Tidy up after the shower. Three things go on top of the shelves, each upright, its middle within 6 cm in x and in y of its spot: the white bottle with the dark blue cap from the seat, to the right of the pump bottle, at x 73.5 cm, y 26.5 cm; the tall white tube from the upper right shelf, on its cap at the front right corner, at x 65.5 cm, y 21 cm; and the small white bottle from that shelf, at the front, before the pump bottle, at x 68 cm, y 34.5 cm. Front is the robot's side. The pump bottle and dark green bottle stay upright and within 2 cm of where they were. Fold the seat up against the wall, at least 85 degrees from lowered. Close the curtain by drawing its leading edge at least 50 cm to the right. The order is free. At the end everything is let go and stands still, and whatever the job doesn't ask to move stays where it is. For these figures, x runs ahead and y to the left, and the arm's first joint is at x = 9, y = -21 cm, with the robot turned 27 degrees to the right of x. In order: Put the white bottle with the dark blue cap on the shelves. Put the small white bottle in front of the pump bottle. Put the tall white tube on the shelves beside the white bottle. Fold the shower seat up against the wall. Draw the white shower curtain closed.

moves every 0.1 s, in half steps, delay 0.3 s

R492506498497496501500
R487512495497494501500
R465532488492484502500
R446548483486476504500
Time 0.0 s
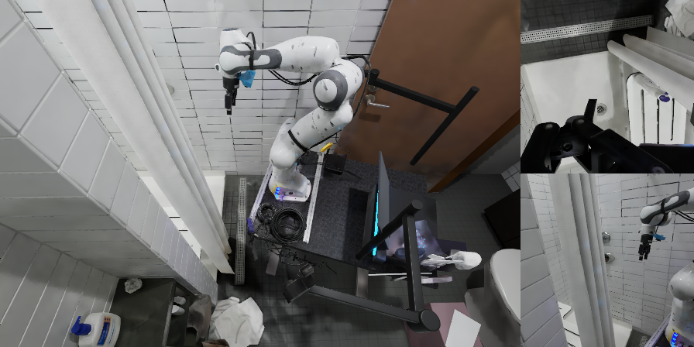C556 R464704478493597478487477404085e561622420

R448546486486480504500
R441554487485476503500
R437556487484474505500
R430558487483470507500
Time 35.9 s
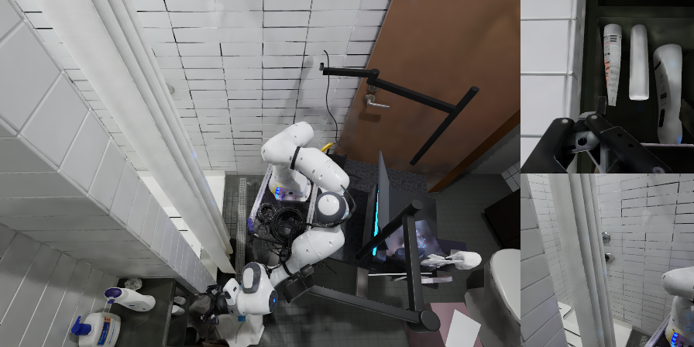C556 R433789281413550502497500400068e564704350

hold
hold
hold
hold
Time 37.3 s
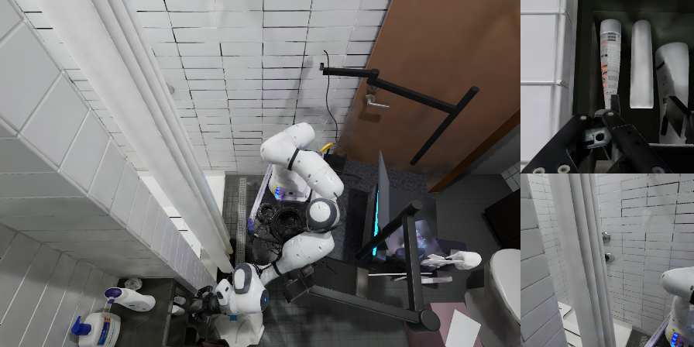C556 R421795281410544499501501400040e556712347

R457500479500496509500e459514492
R459500483501496507500e459506492
R463498485499496506500
R466496487
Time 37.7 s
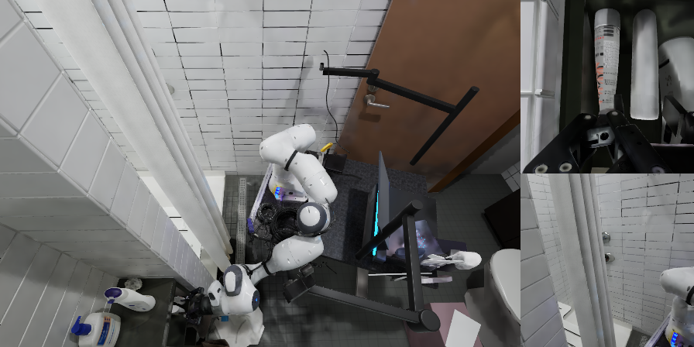C556 R412798280409542498502500400040e548716346

R471496487
R475496487e470496493
R476496485e470494493
R479496489
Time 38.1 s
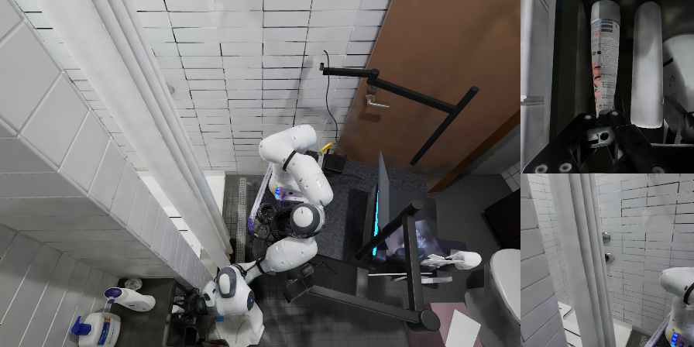C556 R408799280409541498503500400040e543716344

R481494490
R485494490
R490494490e482488495
R494492490e487488495
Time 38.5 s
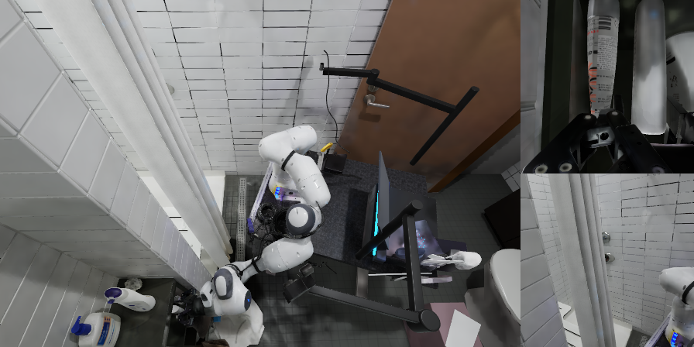C556 R404799279408539497503500400040e540716344

R498492492
R499492493
R501494494
R502496496
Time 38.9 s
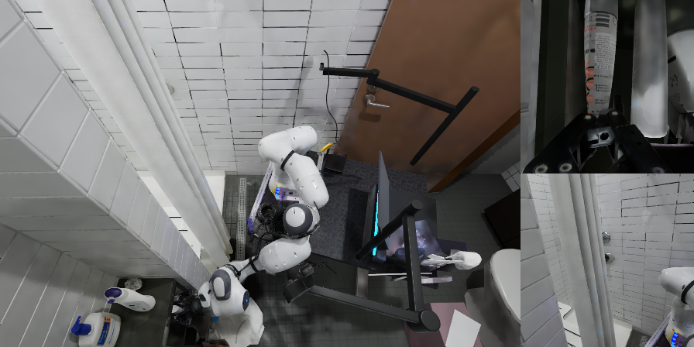C556 R403799279408539496504500400040e538715343

hold
hold
hold
hold
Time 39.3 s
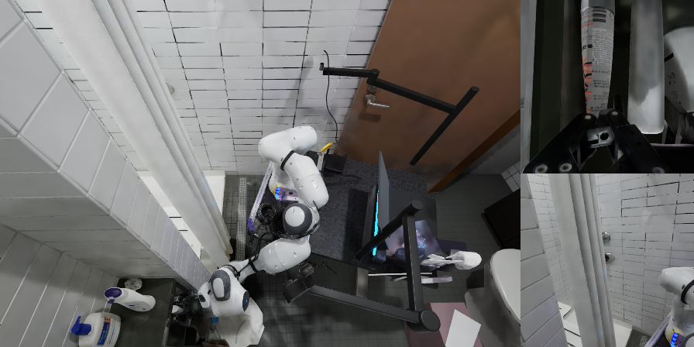C556 R403798278408539496504500400040e538714343

hold
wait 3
R500500500500502500460
R500500500500500500460
R500500500500500500463
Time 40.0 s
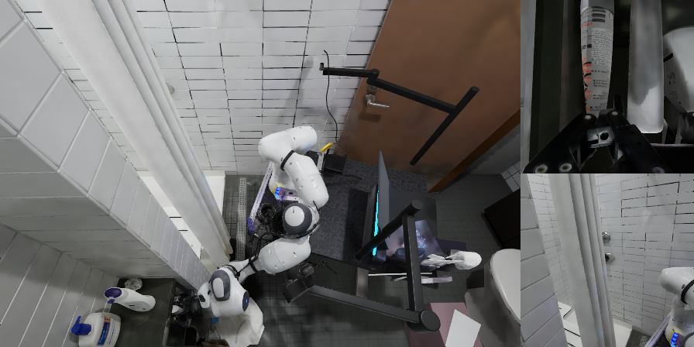C556 R403799278408539496504500400040e538714343

R500500500500500500470
R500500500500500500470
R500500500500500500471
hold
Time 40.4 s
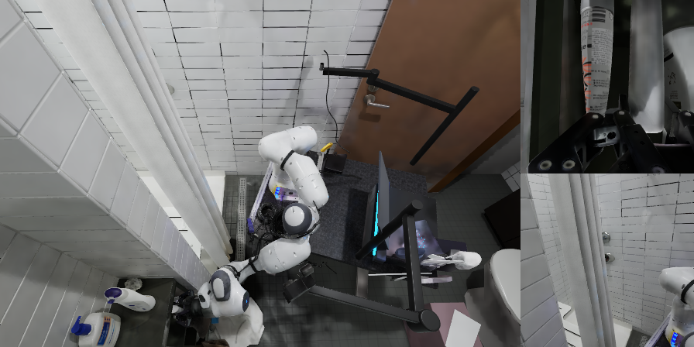C556 R403798278408539496504500400030e538713343

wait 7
R500496500
R502492501
R513484500
R524474502
R548470503e541454499
R570466508e558446501
R588464513
R597462518
R595442521
R589422525
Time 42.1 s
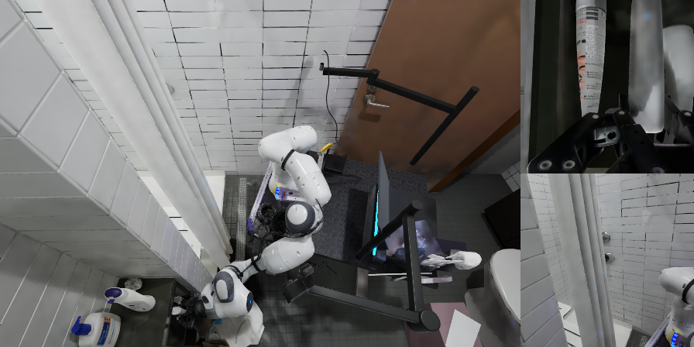C556 R410795276408539495505500400030e543709343

R575390522
R563364518
R543346505502506501490
R529340493503506499490
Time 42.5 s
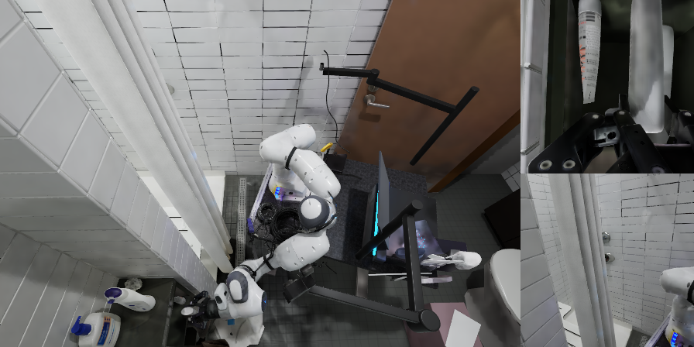C556 R424788275408539495505499400030e553700345

R517342477504506497490
R508344468505506496490
R505348462506506497490
R505350453505506498490e485422515
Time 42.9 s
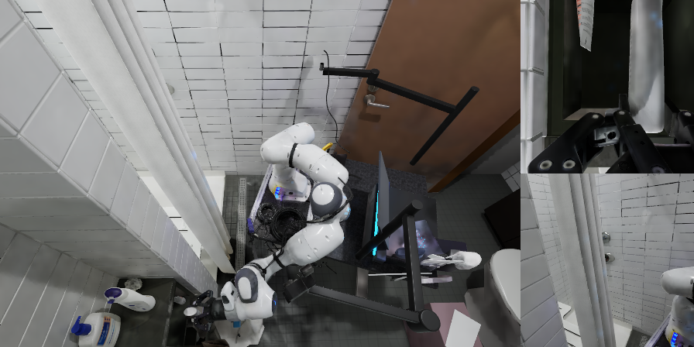C556 R429765272408538497503498400030e559686348

R501354446504504497490e480438512
R496360444503504499490
R471378453
R448394461
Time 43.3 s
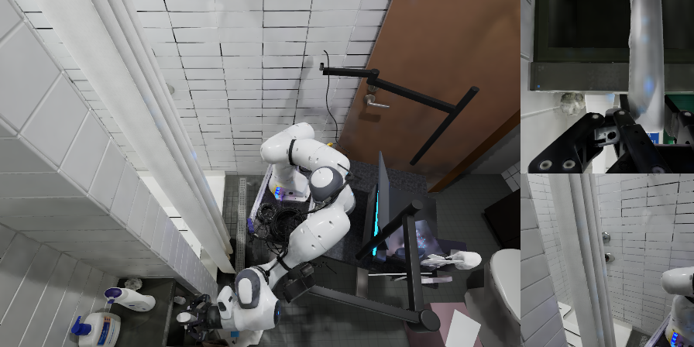C556 R430742265408538500499499400030e556673349

R425426476
R412450487
R415468493
R423492491
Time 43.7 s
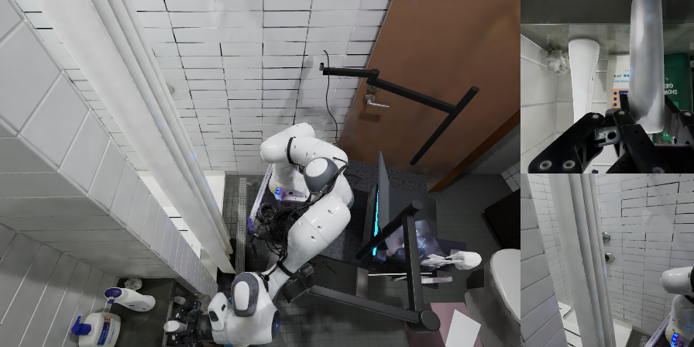C556 R424723259408539502498499400030e551666350

R438508485
R451518481
R470520480
R480526478
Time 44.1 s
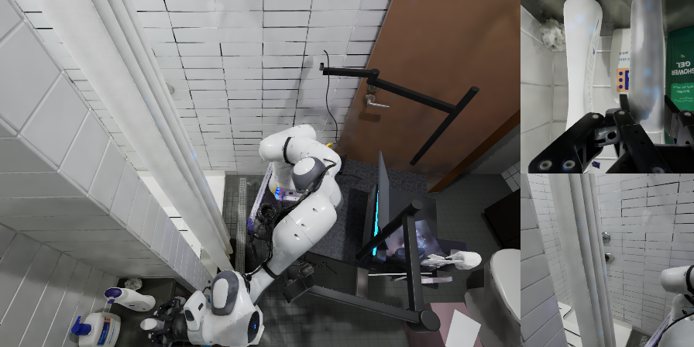C556 R410718261408538504495499400030e542665348

R487532477
R490536476
R492532477
R493530478
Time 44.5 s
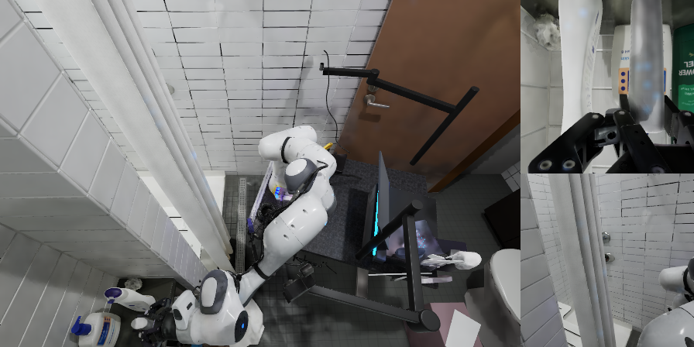C556 R405720261408540504495499400030e537666347

R496528478e501540485
R500528479e503540486
R501528480
R500526479503494504490
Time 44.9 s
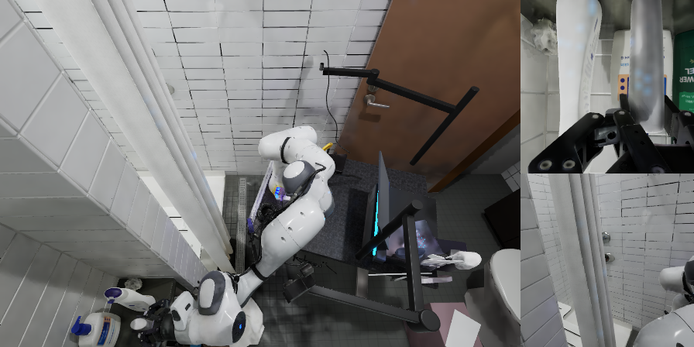C556 R403722261408540504495500400030e536668346

R499524481503494504490
R499518481503494504490
R499514481501494503490
R500512482
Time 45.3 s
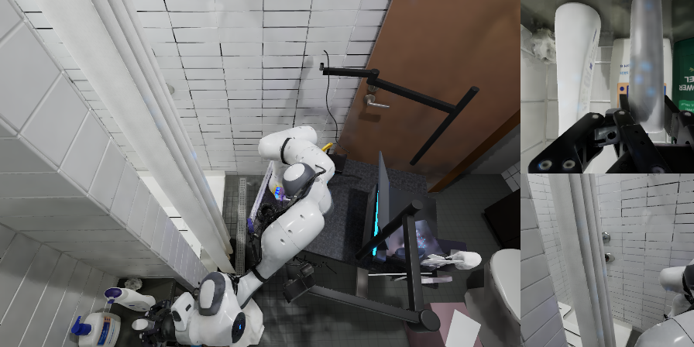C556 R403725261409540504495500400030e536669346

R500510482
R500510482
R500510482501494503490
R499508486
R498504490
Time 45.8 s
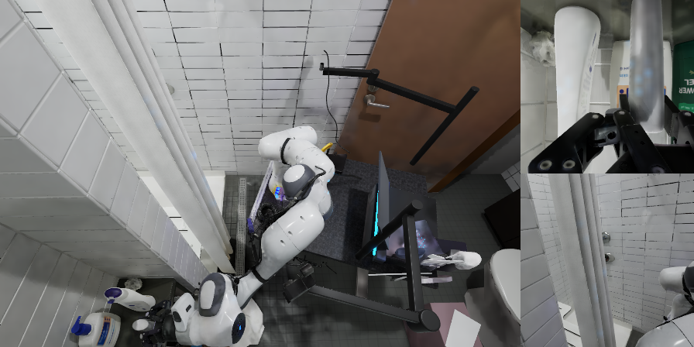C556 R403726260409541504495500400030e536670345

R498504495
hold
hold
R503504504
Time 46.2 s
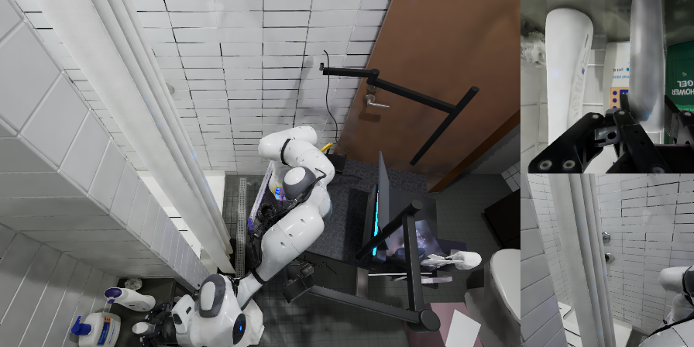C556 R403727258408539502498500400030e536672345

R503504504
R503504504
R503502504
R503502504
R503502504
R503502504
R503502504
R503502504
R503502504
R503502504
R503502504
R503502504
R503502504
R503502504500502500514
R503502504500502500511
R503502504500502500511
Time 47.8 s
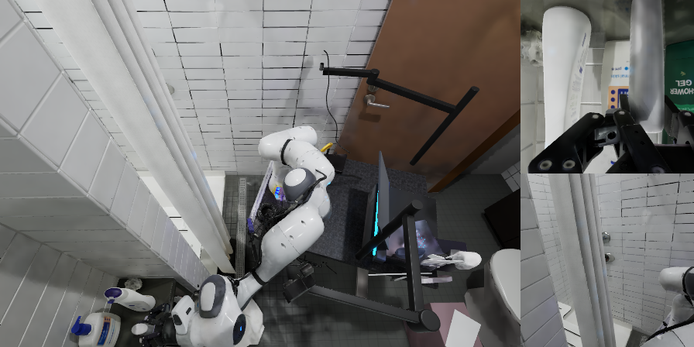C556 R403727258408539502498500400030e537673344

R502502501500502500509
R499496497
R497490496
R496488495
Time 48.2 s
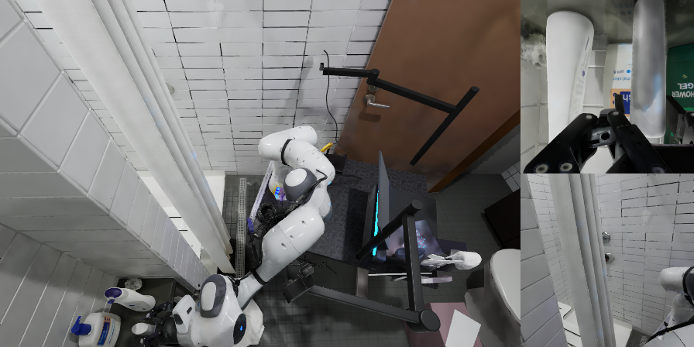C556 R404728259408539503497501400041e537673344

R496488495
R496488495
R496490495
R495494497
R496498498
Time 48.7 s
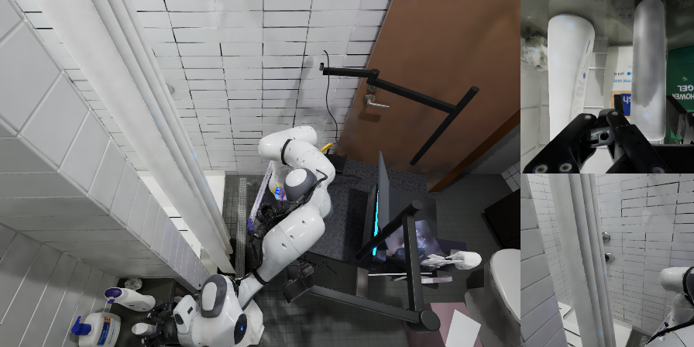C556 R404728259408539503497501400040e537673344

hold
R507498499
R516496500
R544490498
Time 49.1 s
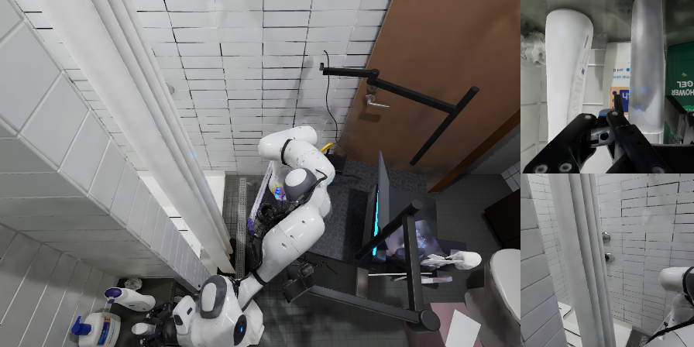C556 R403727258408539503497500400040e537673344

R572482500
R596488506
R609498517502504501500
R589506525
R564534537502510505500
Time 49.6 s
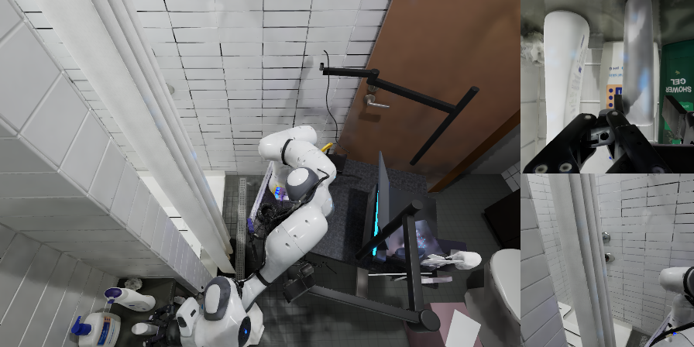C556 R410725256408539502497500400040e541672345

R544556546502514508500e554542504
R531570548503516511500
R526584545503516515500
R523590542502516517500
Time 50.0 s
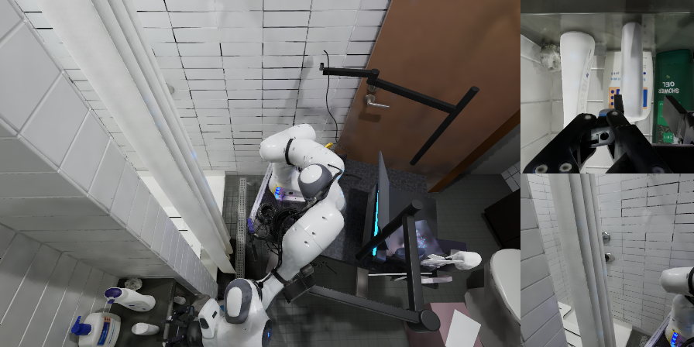C556 R423728258408538506493500400040e550673347

R521594541502518517500
R515572531501514514500
R513568527501512514500
R513570527502512513500
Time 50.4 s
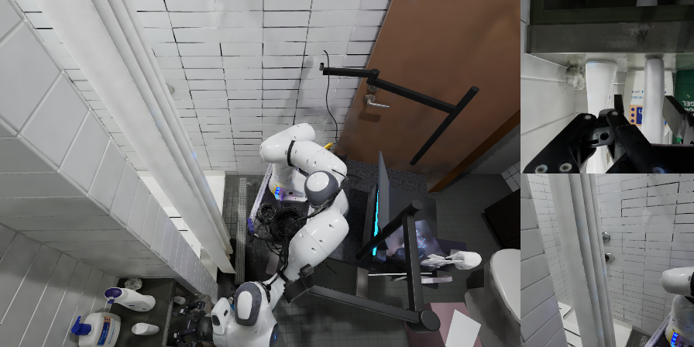C556 R426740265407533515484501401040e554680347

R513580532502512513500
R510564524502510510500
R502568526502506510500
R496570529500504509500
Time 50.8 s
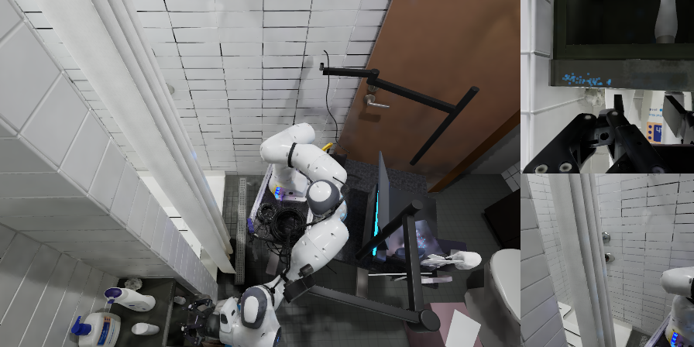C556 R429751270407529522477501403040e556689346

R492580536501504507500
R493564530499502506500
R489568533e494530499
R486570535e490524497
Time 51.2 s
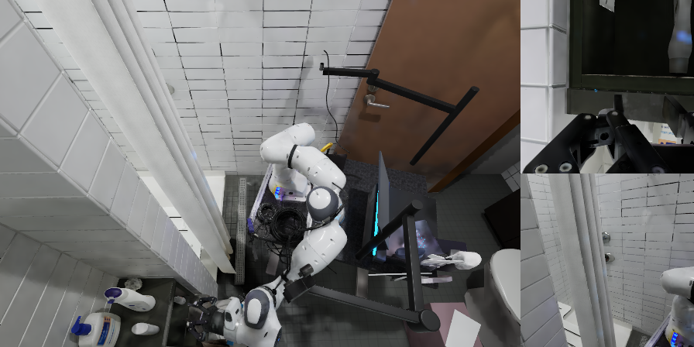C556 R429762274407526525474501403040e556695346

R482576538
R481560531
R480556528
R482550525
